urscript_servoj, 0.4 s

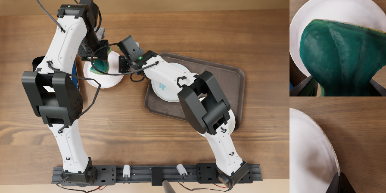R joints 39 136 102 -23 -3 38, 444 122 44, 39 39 -83, 11 -92 -38, 3. L joints -5 128 116 -79 0 -3, 432 215 123, -2 -1 -100, -2 -100 1, 50. Camera 62 33 790, 30 1 -95, -2 -100 -1
servoj([0.6831, 2.3729, 1.7864, -0.4067, -0.0575, 0.6578]) # right
rq_move(248) # right
servoj([-0.0875, 2.2355, 2.0328, -1.3860, -0.0052, -0.0601]) # left
rq_move(120) # left

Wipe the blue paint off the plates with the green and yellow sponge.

servoj([0.6800, 2.3994, 1.7817, -0.4116, -0.0559, 0.6528]) # right
rq_move(255) # right
servoj([-0.0937, 2.2274, 2.0335, -1.3860, -0.0147, -0.0743]) # left
rq_move(136) # left
